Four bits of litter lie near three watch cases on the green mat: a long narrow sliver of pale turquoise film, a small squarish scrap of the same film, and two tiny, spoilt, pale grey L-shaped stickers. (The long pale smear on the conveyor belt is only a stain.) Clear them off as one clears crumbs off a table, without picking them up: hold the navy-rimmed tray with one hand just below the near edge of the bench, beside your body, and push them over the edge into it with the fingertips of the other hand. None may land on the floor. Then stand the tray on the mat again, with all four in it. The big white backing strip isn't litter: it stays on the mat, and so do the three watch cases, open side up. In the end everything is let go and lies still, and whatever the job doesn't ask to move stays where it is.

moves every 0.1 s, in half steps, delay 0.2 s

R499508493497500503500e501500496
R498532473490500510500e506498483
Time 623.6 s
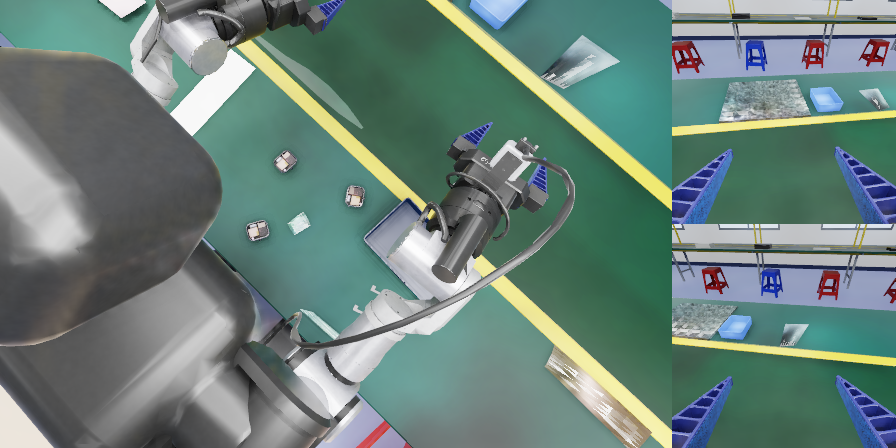C580 R577685320557527577580499441104e493681219 L498687398577527558561496421103e400682311

R495560445482502519500e513494465
R492582417472502526500e517492449
R481594394466502531500e519486440
R474596373462506536500e521482433
R464592357456506536500e521476431
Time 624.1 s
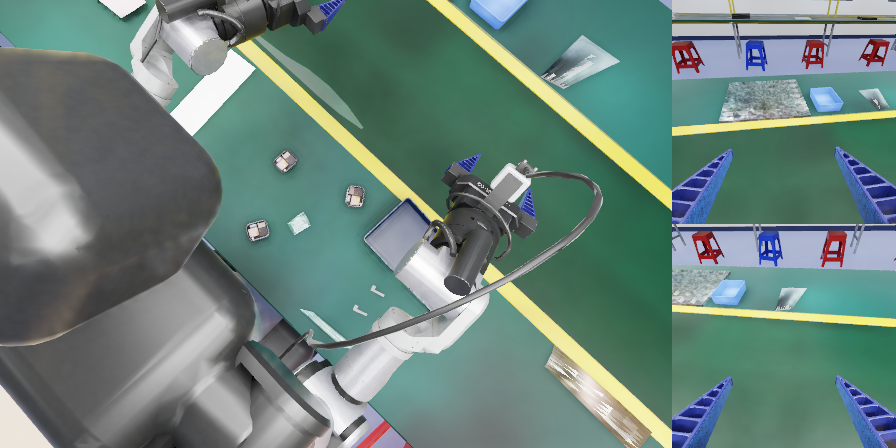C580 R574702304550552569580504440104e497679210 L498687398577527558561496421103e400682311

R457576348455506534500e521472431
R452560346456508533500e519470435
R452542355458508529500e517468443
R457526376463506523500e515472453
R467512405473504516500e510476465
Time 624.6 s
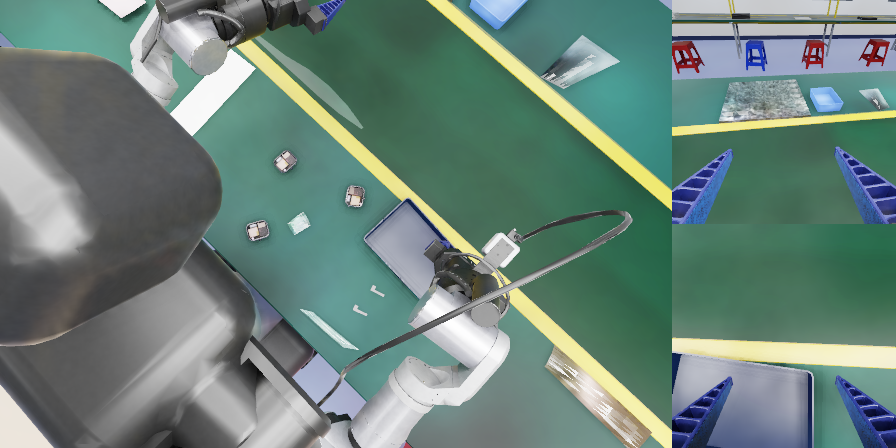C580 R563721269532585541575504434104e501673195 L498687398577527558561496421103e400682311

R481504442485502510500e504486479
R494500477494502503500e503494491
R500500494
hold
hold
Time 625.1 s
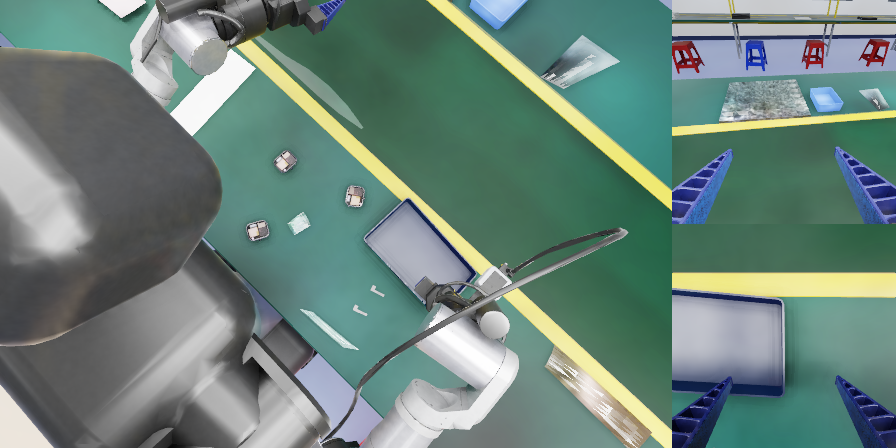C580 R557723252524594525572500431104e503669188 L498687398577527558561496421103e400682311

hold
hold
R509514511500500500460
R517530523500500500460
R514540523499498501460
R511544517500498503461
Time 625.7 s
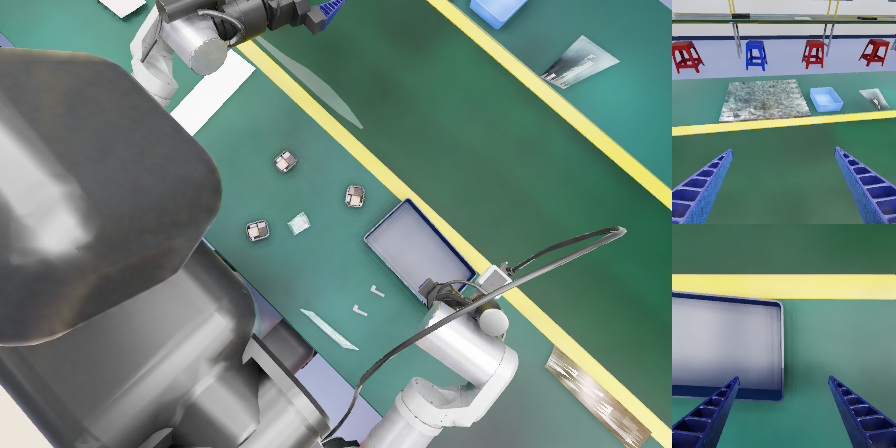C580 R558725253525594525572499431081e504669189 L498687398577527558561496421103e400682311

R510540513501500501474
R507534510500502500489
R501518507499500501466
R499506504499500501468e507496499
R499502501500500500482
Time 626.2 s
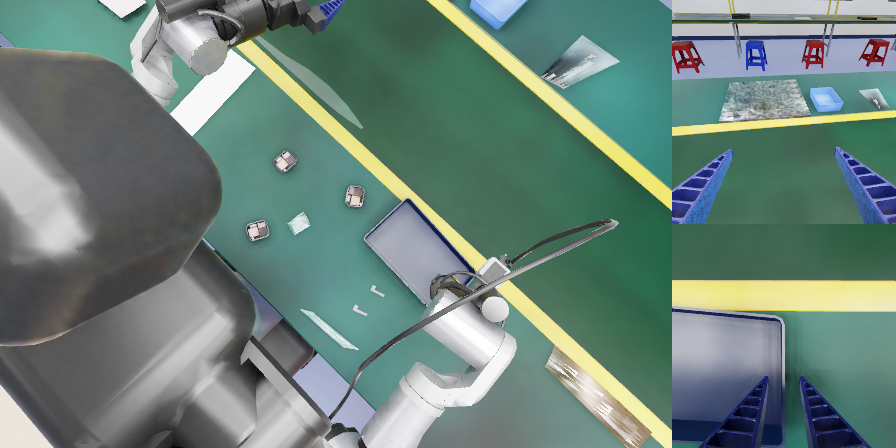C580 R561734256524594525573500431026e505671193 L498687398577527558561496421103e400682311

R500502500500500500494
R500502500500500500494
R500502500500500500494
R499486499
R497470497
R500458497
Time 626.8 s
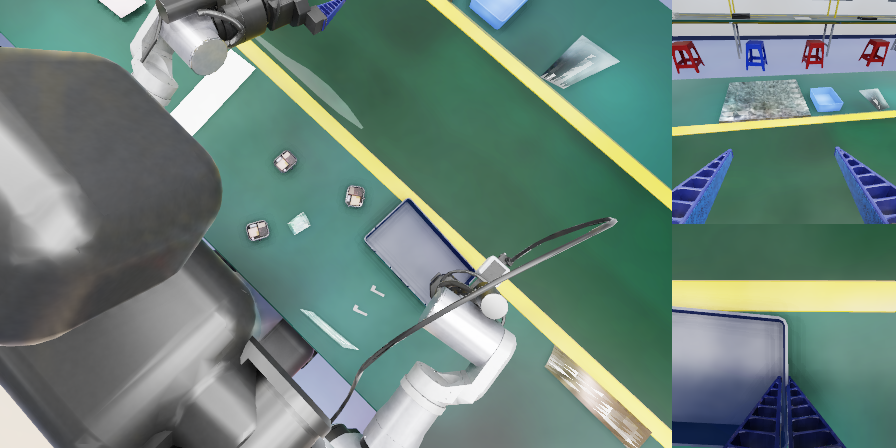C580 R561734257524594524572500431007e506670193 L498687398577527558561496421103e400682311

R500458497
R500476500
R501492501
hold
hold
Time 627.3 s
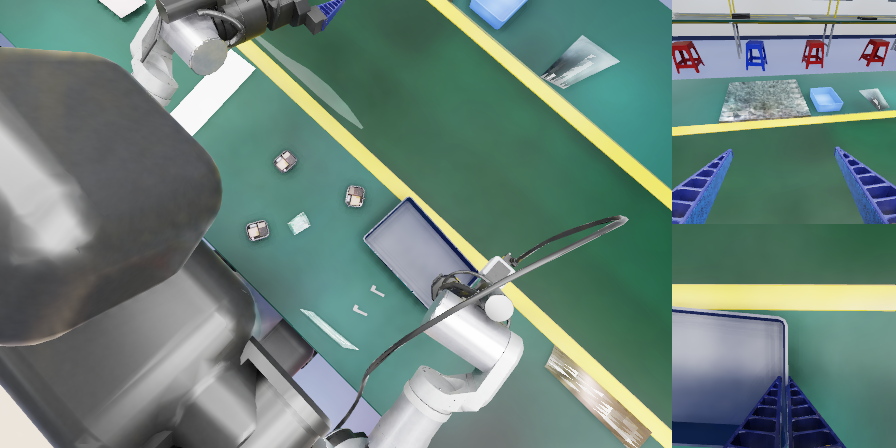C580 R560727256524594524573499431007e506669191 L498687398577527558561496421103e400682311

R481498482 L507514473500508508492
R460498463 L515528448502516518492
R463502466501498501494 L517526449502514516495
R460500466 L515522453501514513490e466492528
R453500456 L515528445502516518491e461488540
R446502452 L517532438504520521495
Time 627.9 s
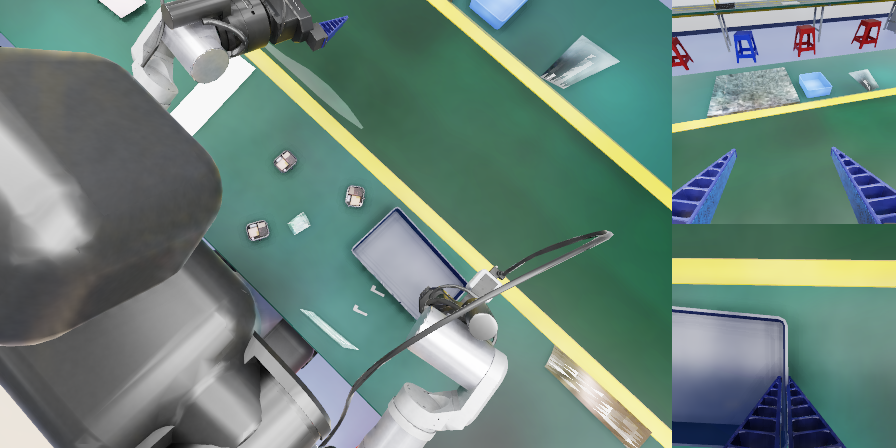C580 R554727250524594525573500432007e500667185 L500692390578534552555501416094e398682311

R467500471e469480466 L515518459500512511500
R467500471e466478466 L512518462500510511490
R456500459 L515524448502516516490e490492524
R446502449499498501494 L518528439502518518495e490490530
R467500468 L511516463503512511500
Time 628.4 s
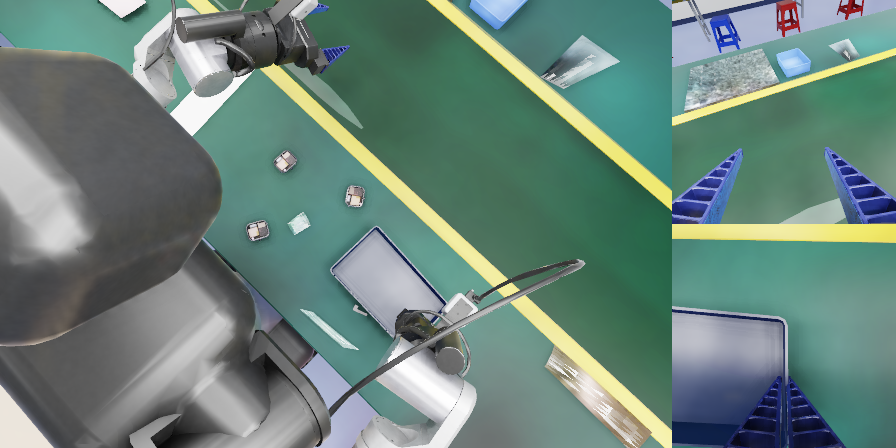C580 R543727240524594525573500432007e488662175 L503699378578545543543510410081e393681316

R464500468 L510516459501512510491
R454498461 L505524452502516516491
R445502448 L507526442502518518494
R467500468 L505516463501512513500
R466500466 L504516462501512513490e502494518
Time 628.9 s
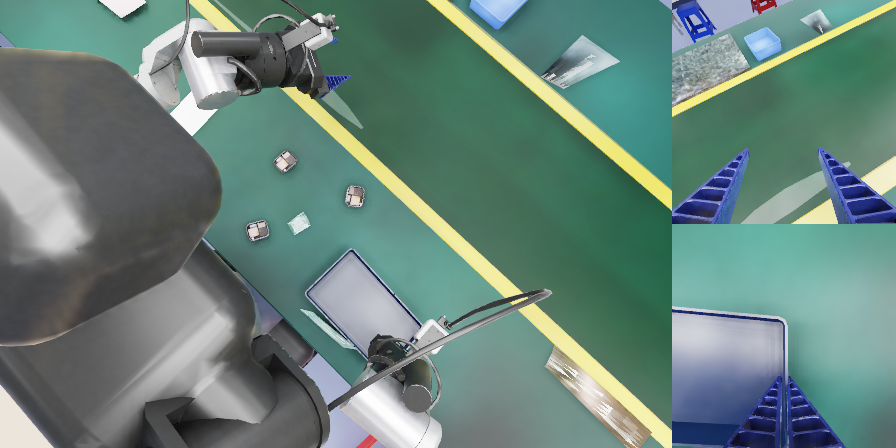C580 R531727229523594525574500433007e474654168 L505705366576555533530516406070e393679321

R456498459501498499494 L498524453502514516491e502494521
R445502448 L500526443502518518495
R466502466 L500516463501512513500
R464502468 L500514463501512510491
R454500458 L494522455502516516491
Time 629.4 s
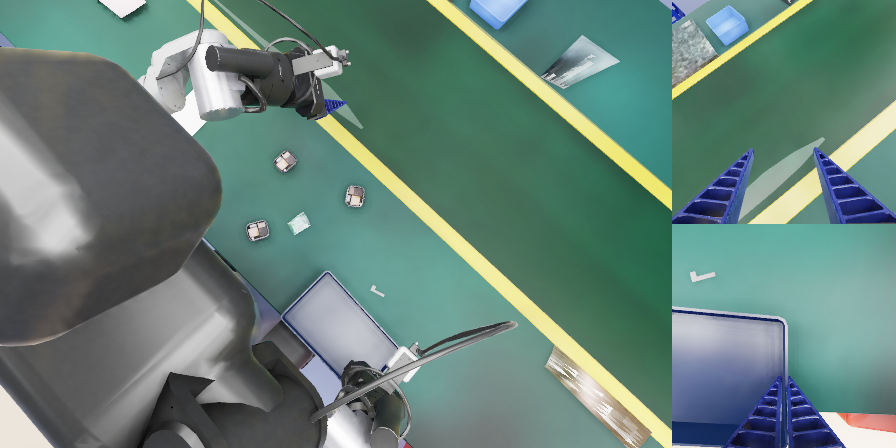C580 R521728219523594526575500434007e458641164 L505710355572565525516520403061e394678324

R443502447 L494526446502518518495
R463502466 L498514465501512513500
R462504465499500501494 L496514465501512513491
R453502459 L491518455502514516491
R440504444 L490522445500518517495
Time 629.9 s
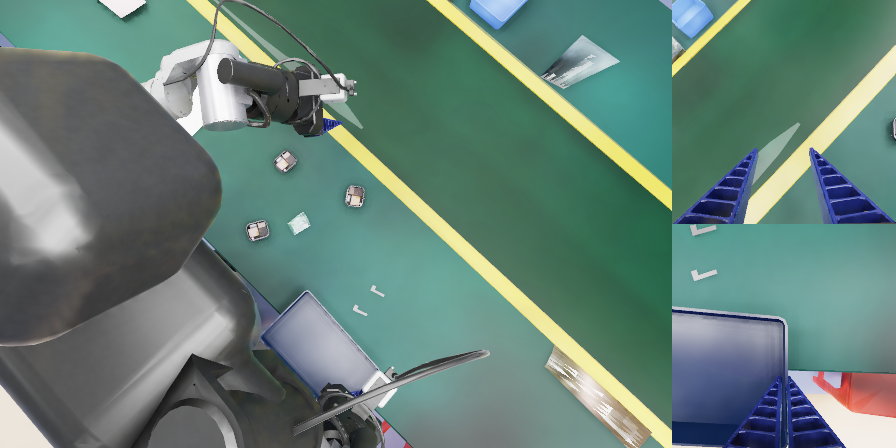C580 R511728210523594526575499434007e448628164 L503715346565574518502523403051e397678326

R462502462 L496512465500512511500
R462512462 L491512466501512513491
R454518461500498500494 L483516455502516518491
R445520451 L483516449502518518495
R464542471 L480514446503520520491
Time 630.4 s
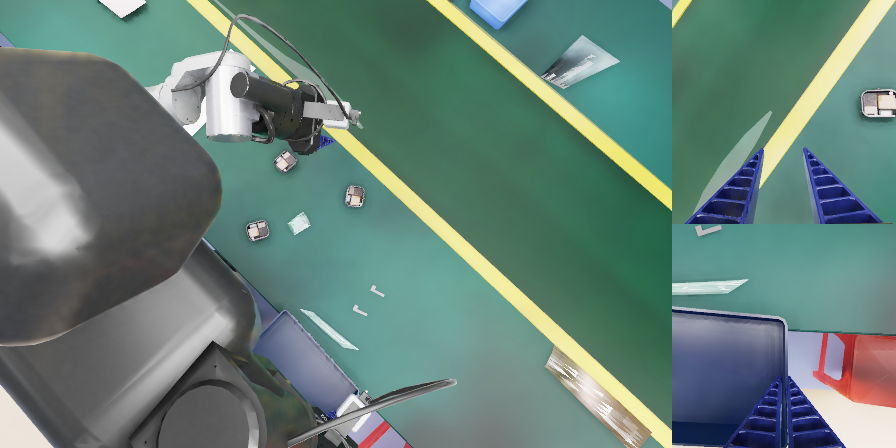C580 R500729200524593526576499435007e442616165 L500720336556582512487523403039e400678327

R480564489 L474518441502524524492
R494550503 L483512455500518517495
R494552503 L480512461500516517492
R496566504 L469514449502522524493e531488522
R496550504 L479510459503518517500e527484527
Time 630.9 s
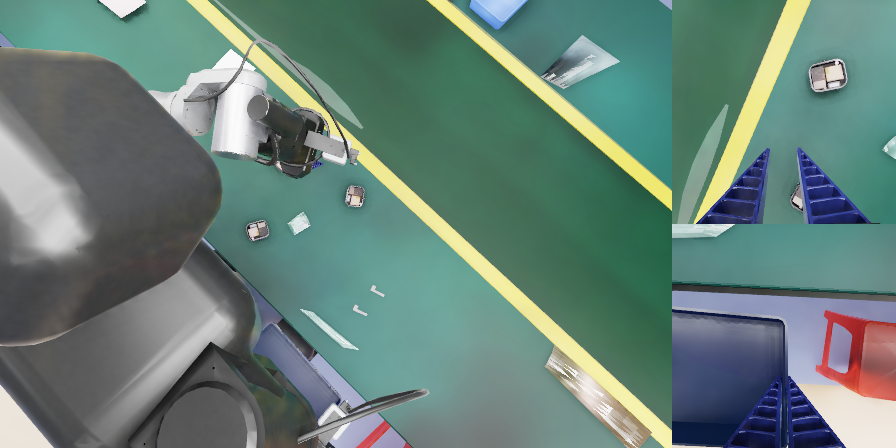C580 R494740195523594526576499435007e442619166 L494724323542591505467520408027e406677328

R501544510 L476510465504518518495
R509554517 L462514451502522527500
R517536531 L461510442503526528500
R524512535 L460508447503528528500e552478518
R530500535 L463510449502526527500e552472524
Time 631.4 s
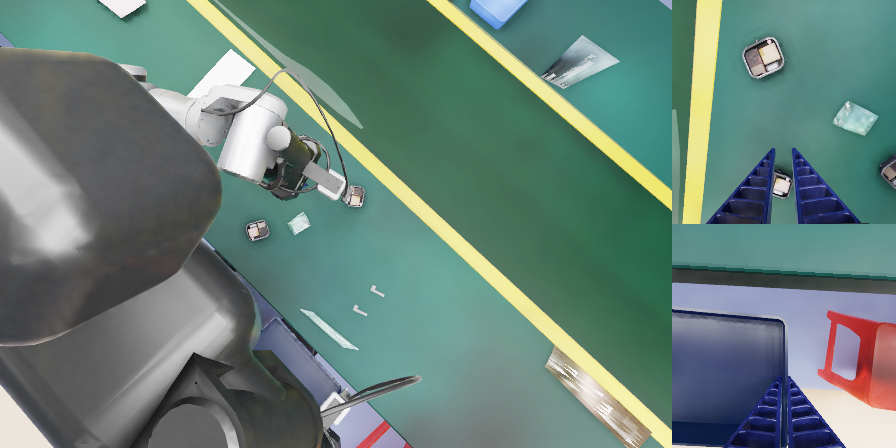C580 R495753198523594526576499435007e443632168 L486726311522598500448512416019e415675331

R527498532 L469510469506520523500
R521500527e516516496 L473508470503516517500
R513500515e520506489 L484504485501510510500
R504500507 L493514496501504504500e517478523
L496522496e514478525
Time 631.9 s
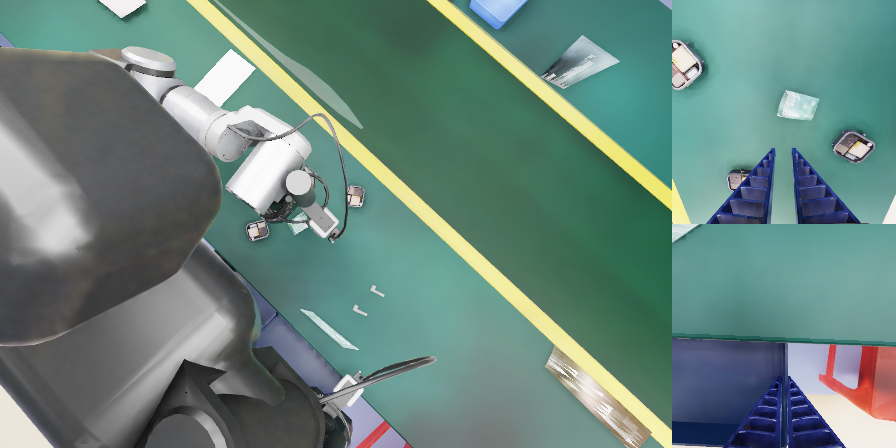C580 R500754205523594525575499434007e444638170 L478728301503600499432501427019e425670333

L496522501503504503500
L496518499
L497516497
L496516496e517476520
Re511496491 L496516496500502503500e523470525
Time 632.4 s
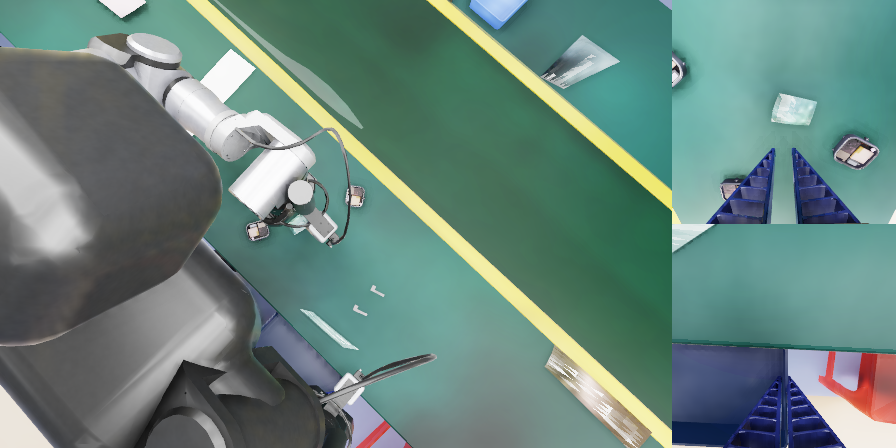C580 R501754206523594526576499435007e445638169 L477733300501600500431500428019e428667337

Re513494490 L499514507
L497510500
L497504500
Le504494504
hold
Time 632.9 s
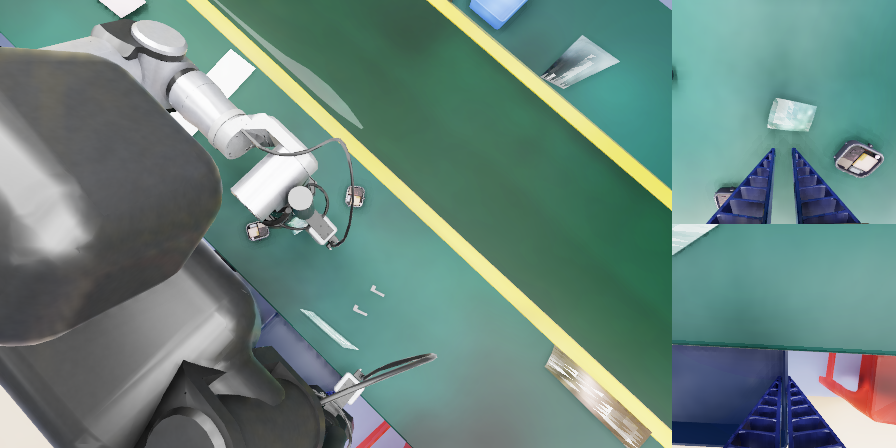C580 R501754206523594526576500435007e446638168 L477735300500600500430500429018e430664339

hold
hold
hold
hold
hold
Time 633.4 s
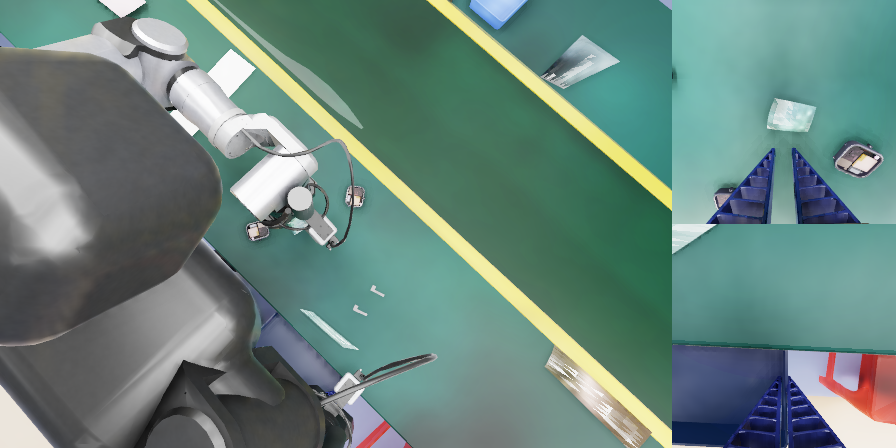C580 R501754206523594526576500435007e446638168 L476736299500600500430500429018e431663340

hold
L500502497
L500504494
L500504492
L501502490e518480510
L501504493e523474514
L501502504
L499502501
L500502500
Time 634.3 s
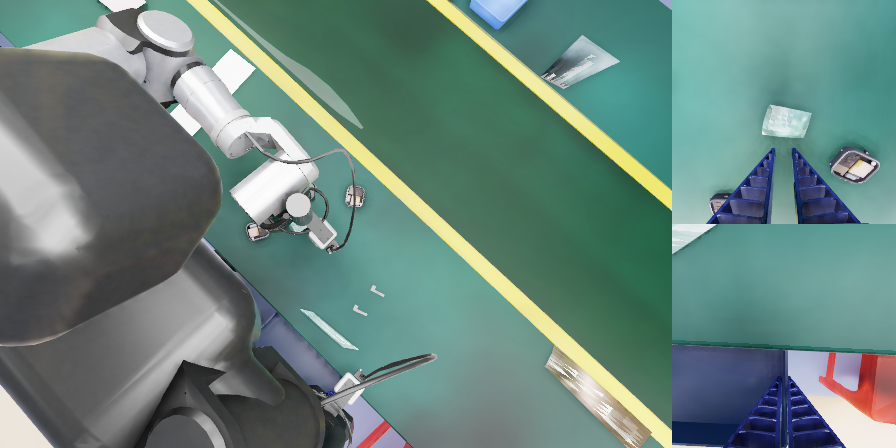C580 R501754206523594526576500435007e446638168 L476737298500600500430500429018e434660341

L501504499e511484508
Le514482508
L501502504
hold
L500502500
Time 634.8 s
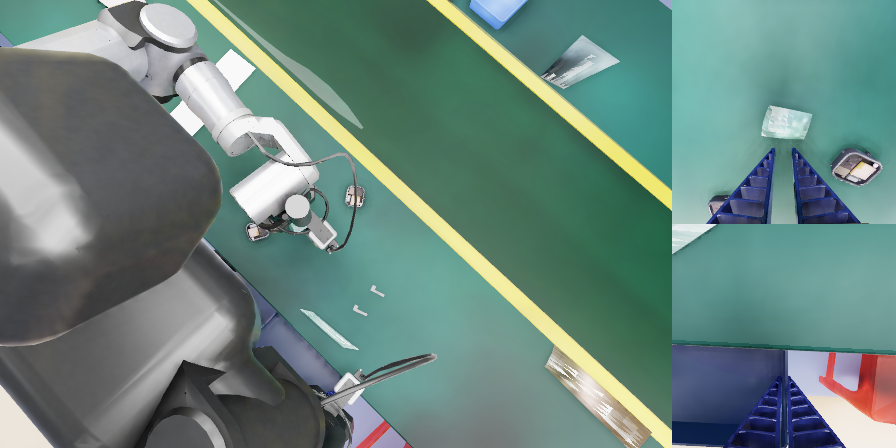C580 R501754206523594526576500435007e446638168 L477737298500600500430500429018e435658343

L500504500
L499504499e507490504
L499504499e510488504
L500500500
hold
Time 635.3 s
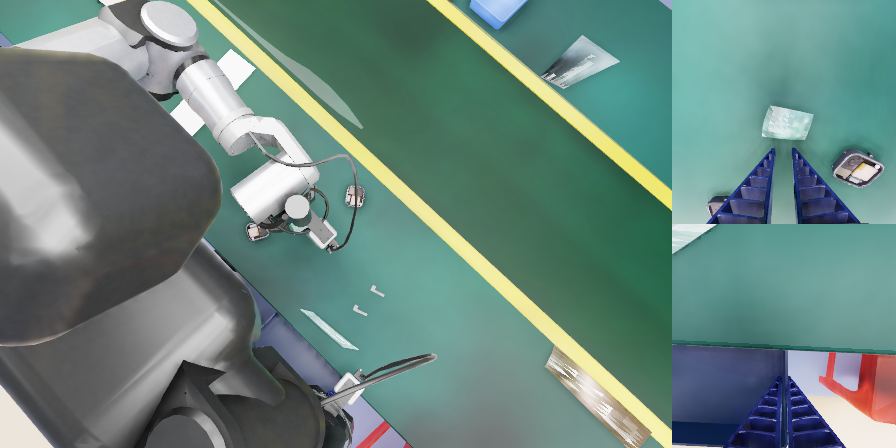C580 R501754206523594526576500435007e446638168 L476738298500600500430500429018e436657343

hold
hold
L507500493
L514498486
L522498477500486500500
L528500477500472500500
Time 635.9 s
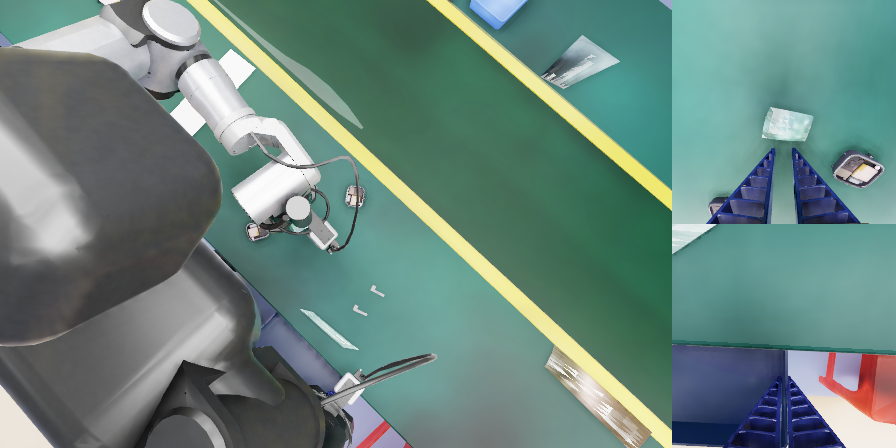C580 R501754206523594526576500435007e446638168 L478738297500600500430500429018e438657342

L537500474499466499500
L537498477499464499500
L500500500500500500500
L500500500500500500500
L497502506503486503500
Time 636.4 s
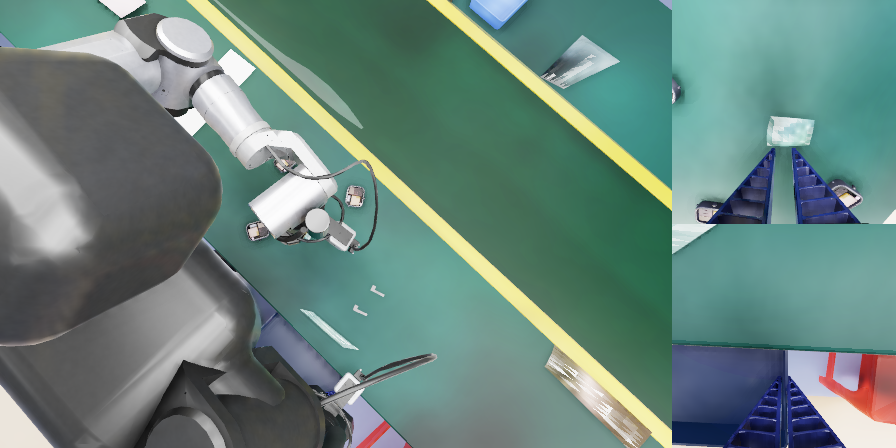C580 R501754206523594526576500435007e446638168 L482737293499600500444500417018e441658337

L507498493
L504498499
L504498499
L504468493496496499500
L504438487494494497500
L507450462486488497510
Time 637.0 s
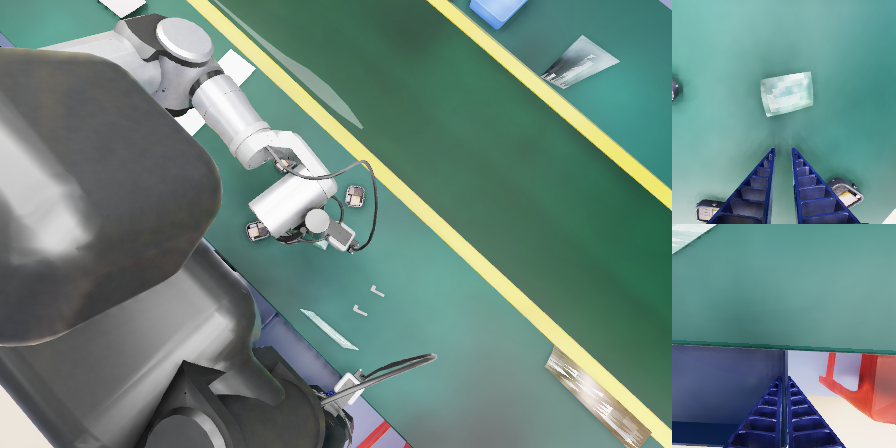C580 R501754206523594526576500435007e446638168 L482737293498600501447499415018e441658337

L507476436475480497510e503494506
L505488426470474499516e497500503
L507492436475476497511
L508492432473476499515
L512488431472476497511
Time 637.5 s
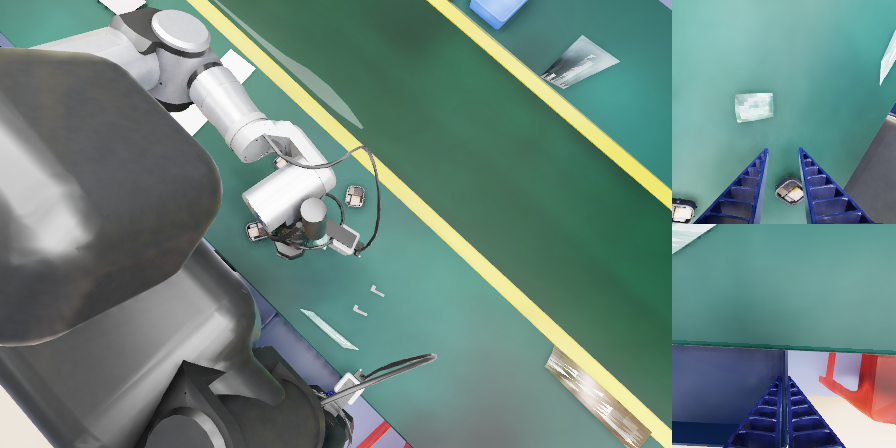C580 R501754206523594526576500435007e446638168 L482729280501598483462484409034e441657338

L515486433472474497515
L518486436472474497511
L521486439472476497515
L524484442470476499511
L528484446470474499515e482518490
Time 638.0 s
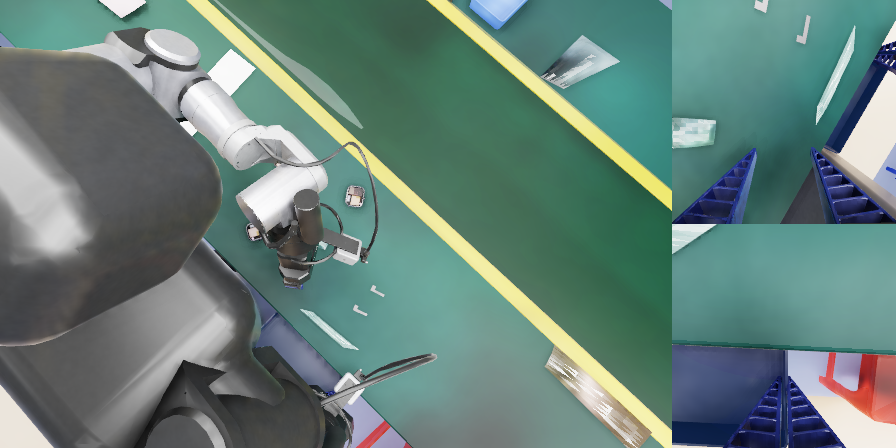C580 R501754206523594526576500435007e446638168 L486727263509591460483462409058e435664335

L528484452473474499511e480516492
L527486459473476499515
L531484457473474499511
L535482462473472499515
L535480462472474497510
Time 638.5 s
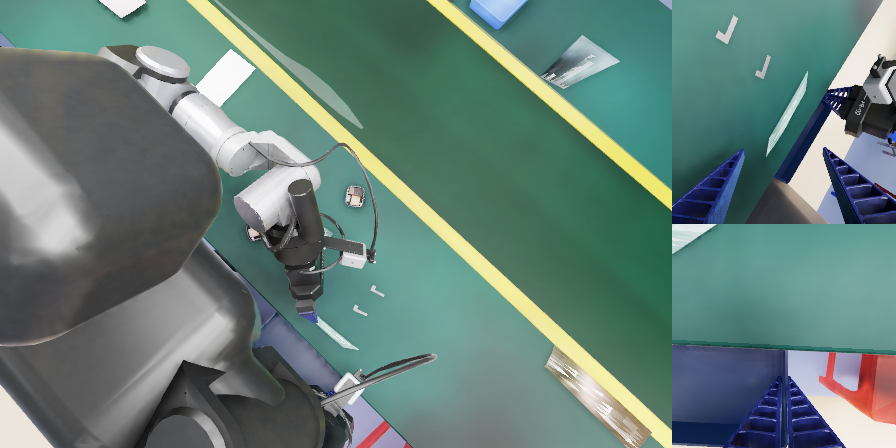C580 R501754206523594526576500435007e446638168 L492723250522578441502439420082e429670332

L537484471470474499510e477516486
L538484476472474500506e480512489
L535490484475474500506
L534490483473476499500
L540492486473474499500
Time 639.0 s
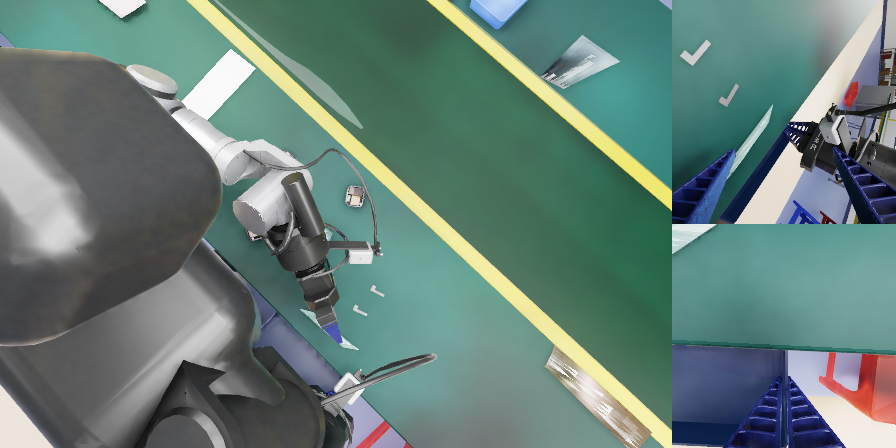C580 R501754206523594526576500435007e446638168 L502718241538561430518421441099e422675327

L540498486475476500500
L525500491483484500500e497504492
L514508494493492499500e507498504
L503516486
L501518484
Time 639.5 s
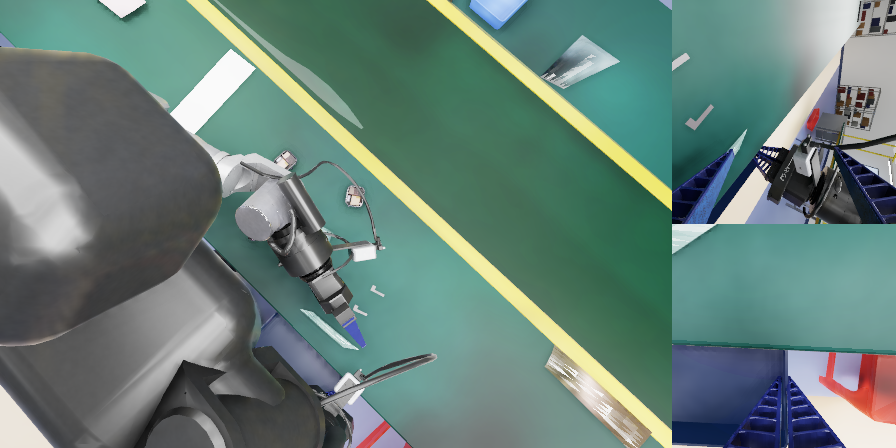C580 R501754206523594526576500435007e446638168 L510717238552546428526411462101e418678321

L504512487
L503510489499500501500
L503510489
L503510489e514494506
L501510490499500499500e514492511
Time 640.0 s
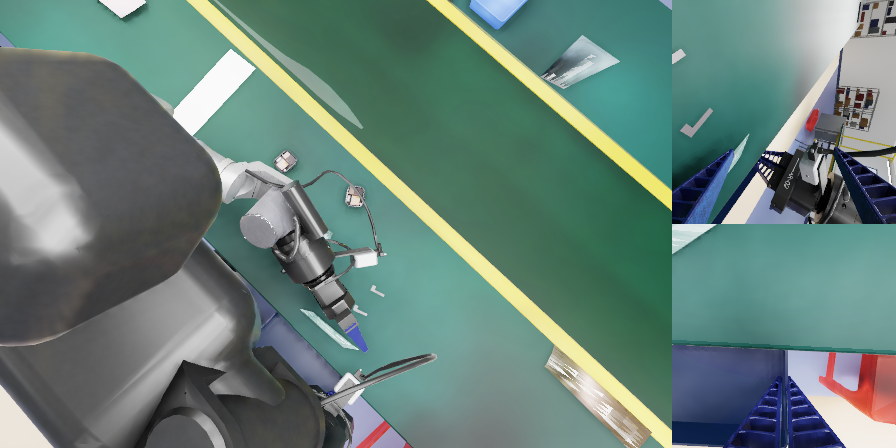C580 R501754206523594526576500435007e446638168 L511721235552546428526411463101e420678320

L499506496
L496506499
hold
hold
L494502500501500501500
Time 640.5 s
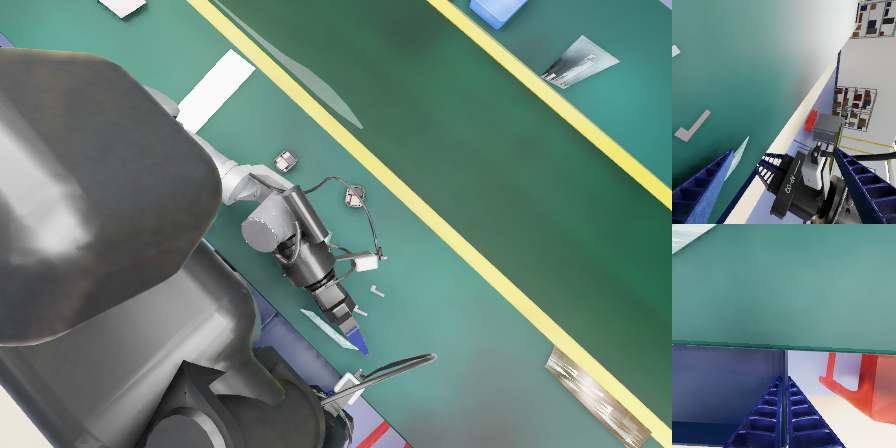C580 R501754206523594526576500435007e446638168 L512722234553545428526411464101e422677321

L489504500
L487504499
L493504499
L496504499e510492513
L499504499e514492514
L497508500
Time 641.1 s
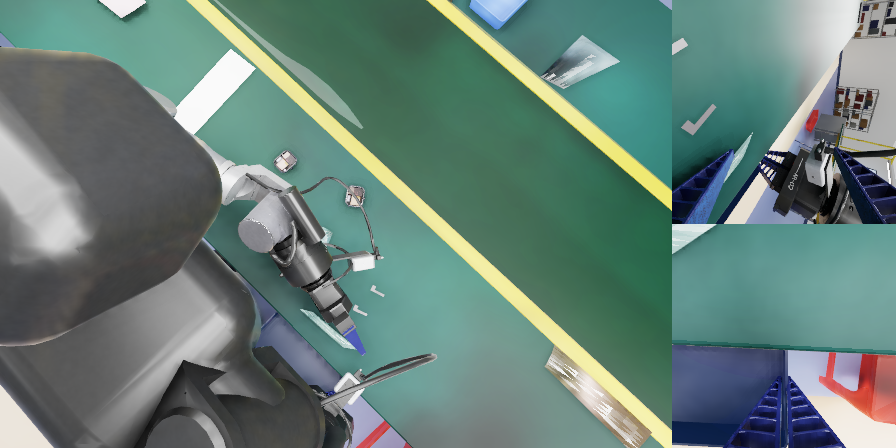C580 R501754206523594526576500435007e446638168 L510723234553545428527411464101e421677321

L499506499
L499506499
L499504499
L499504499
L500504497e511492508
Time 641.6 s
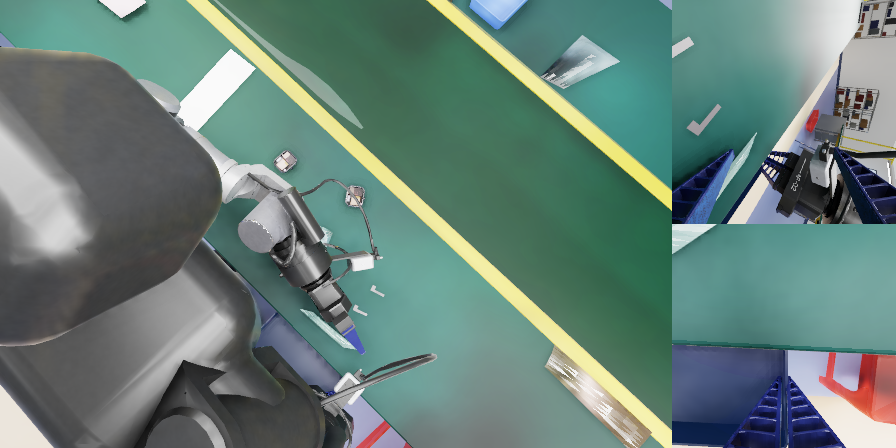C580 R501754206523594526576500435007e446638168 L510725234553546428527411463101e422676323

L500504497e514492508
L499506501
L499508501
L499508501
L497508500
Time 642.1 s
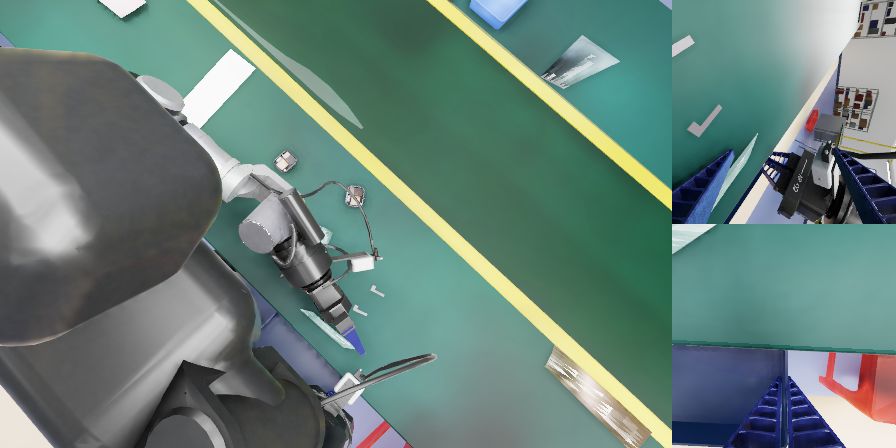C580 R501754206523594526576500435007e446638168 L510725234553545428527411464101e424675324

L500500500
L500500500500500500500
hold
hold
hold
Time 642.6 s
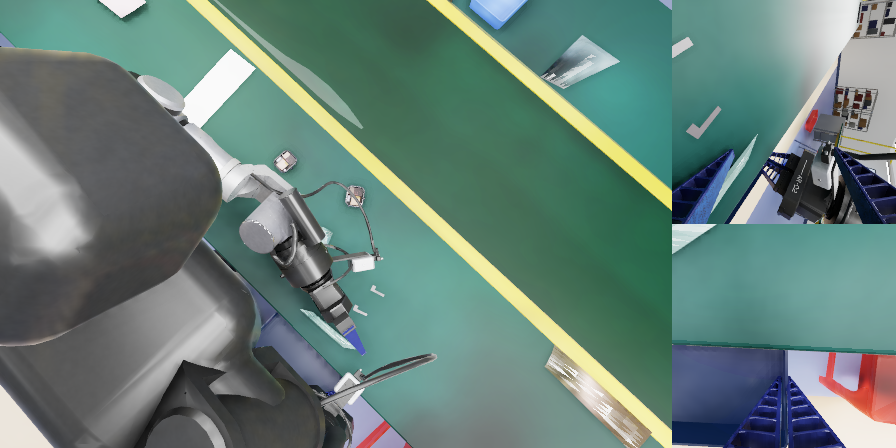C580 R501754206523594526576500435007e446638168 L510725234553545428526411464101e424675324

hold
L490502493
L482502487501502501500
L472502480
L469502475
L460502466
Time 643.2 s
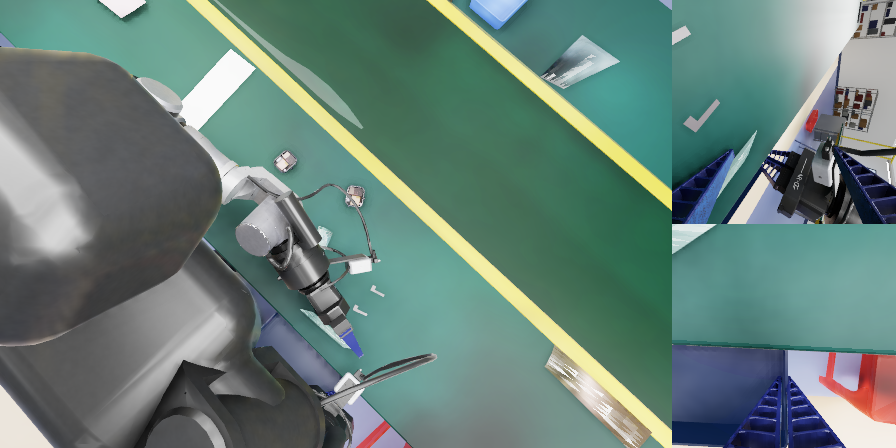C580 R501754206523594526576500435007e446638168 L509725232553545428526411463101e422676323

L456502462
L457502464500506503500
L463502466500508503500
L470502473500510500500
L470502476500512500500
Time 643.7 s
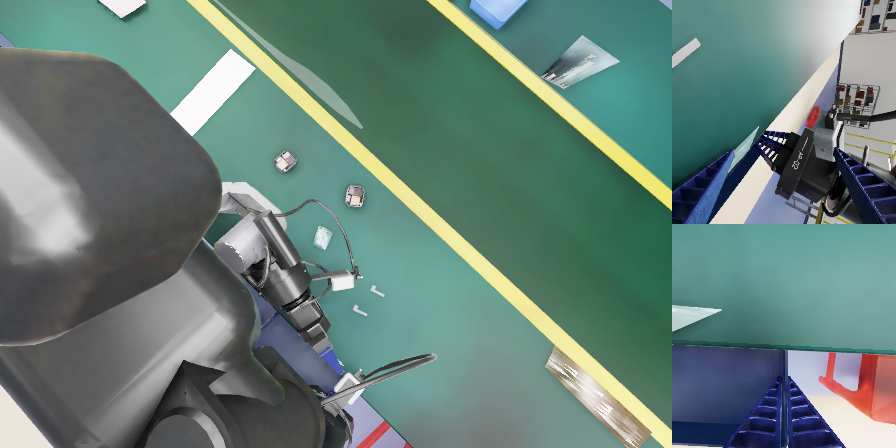C580 R501754206523594526576500435007e446638168 L500725225551545427526411463101e416679319

L479502485500510500500
L484502487501508501500
L491496494
L494490497e507496510
L503476506e509492517
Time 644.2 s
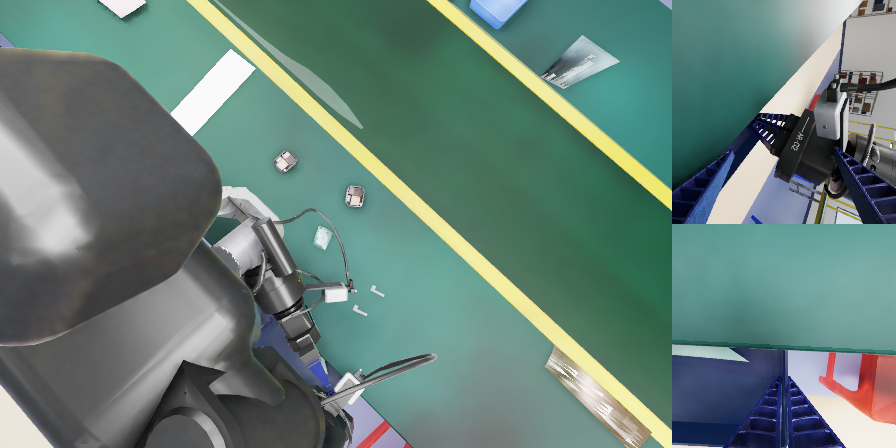C580 R501754206523594526576500435007e446638168 L494725220545546423523411461101e417679320

L509468514
L510476510
L510488507
L506496503
L506498503
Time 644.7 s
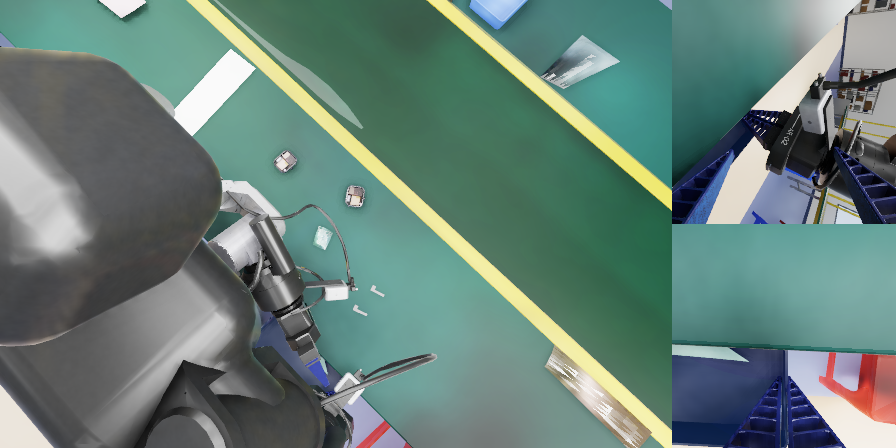C580 R501754206523594526576500435007e446638168 L494721221544546423523411460101e418678322

L506498503
L506496503
L506496503
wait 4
R508500491 L524500515499496499500
R515500484 L548500534499494499500
R521500479 L563502545500492500500
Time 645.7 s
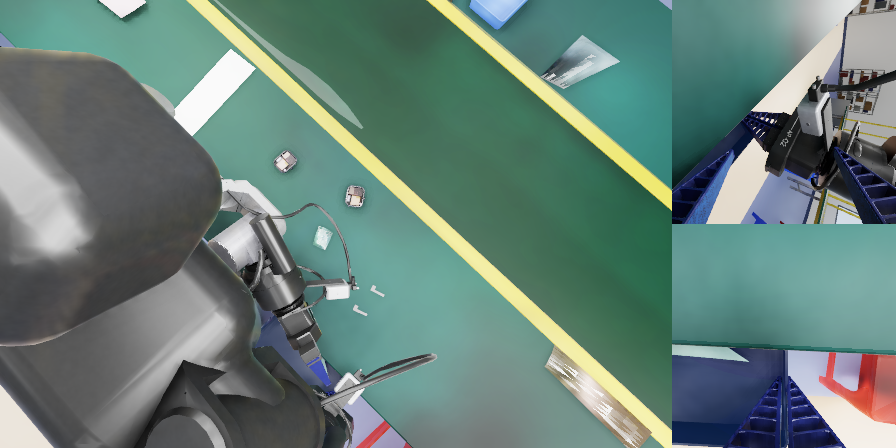C580 R501754206523594526576500435007e447637167 L496720222545546423523411461101e419677323

R520500480 L563502545501490499500
R515500484 L551502536501492499500
R508500491 L550502535500494500500
R503500497 L557500539500492500500
L554502539503492500500
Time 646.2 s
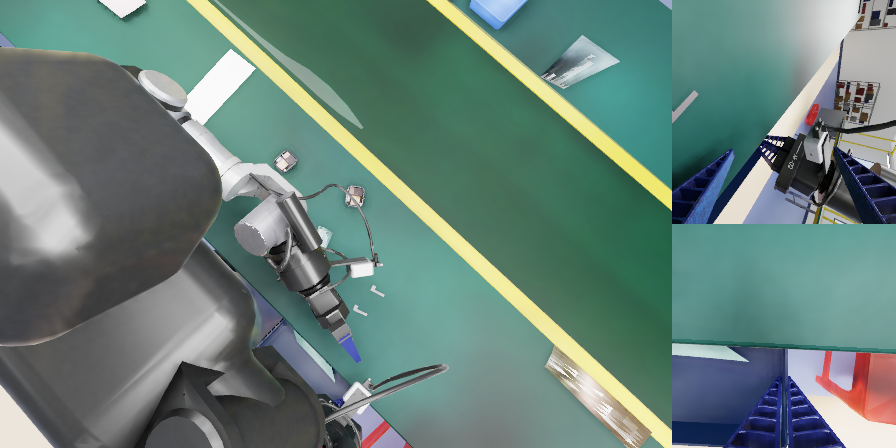C580 R505754202523594526576500435007e451636165 L509721232550545426526411463101e426674326

L551504536501492499500
L557506539500492500500
L538506529500494500500
L518518515
L509532508
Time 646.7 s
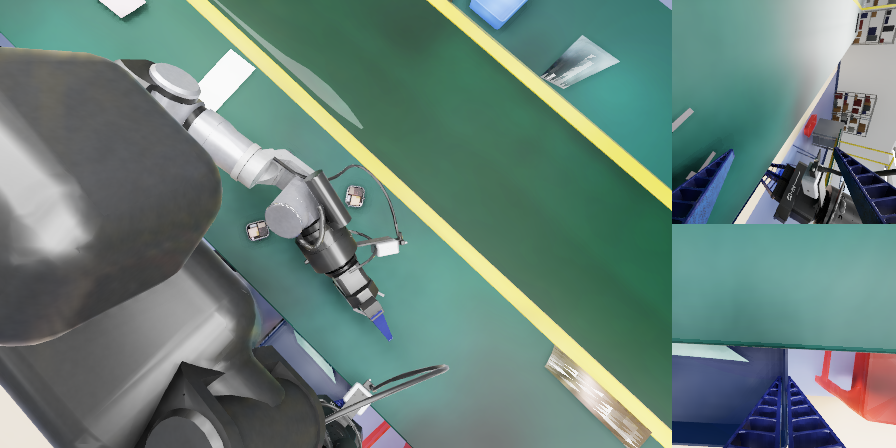C580 R505754201523594526576500435007e451636165 L523721241554545429528411464101e432671326

L506528506e508498494
L499516501e509494503
L486510489
L479508485501504501500
L470504473
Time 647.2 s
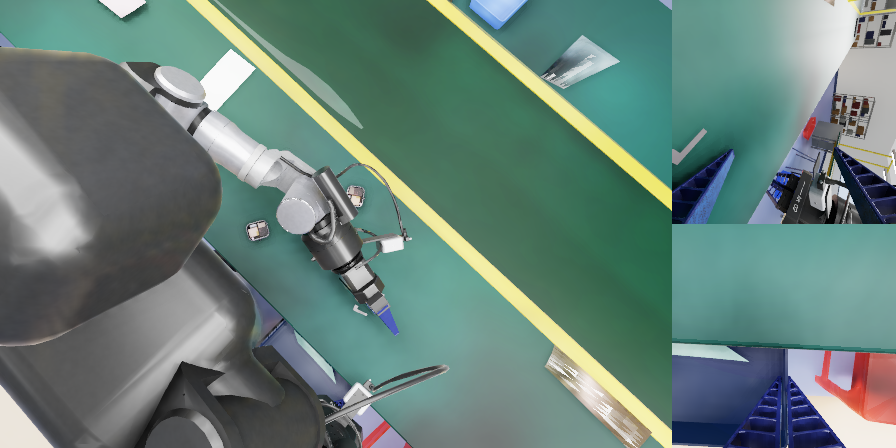C580 R505754201523594526576500435007e451636165 L525725242556545430528411465101e434670325

L466506469
L460506463
L459506462
L459504462
L459504462
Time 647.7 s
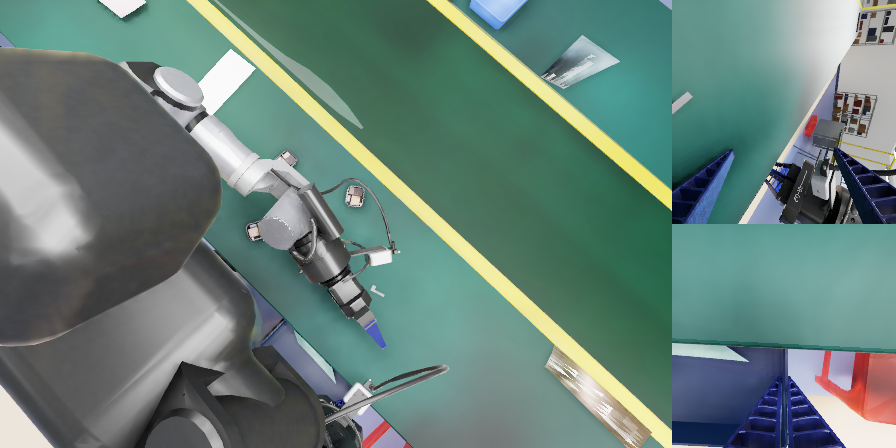C580 R505754201523594526576500435007e451636165 L518725235555545429528411464101e432672325

L459504462
L462502462
L462502465
L460502463
L463502463500508503500
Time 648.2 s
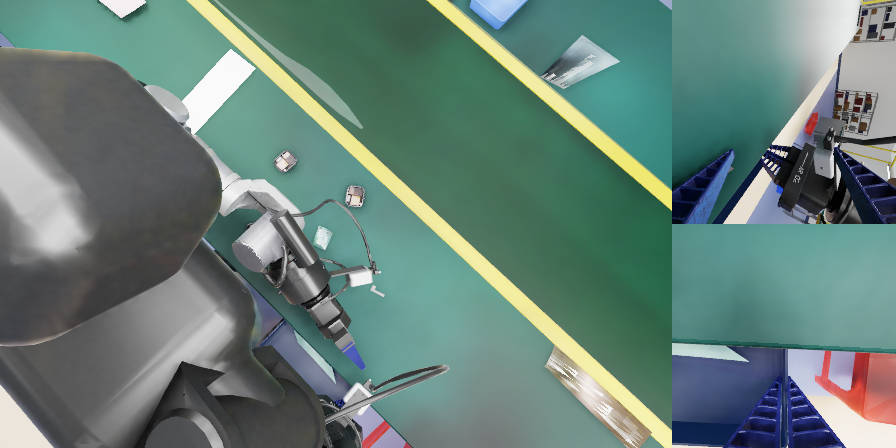C580 R505754201523594526576500435007e451636165 L509725226554545429527411464101e425676320

L464502465500514503500
L466504469501516499500
L466506472501516499500
L473504479500512500500
L479504485500510500500
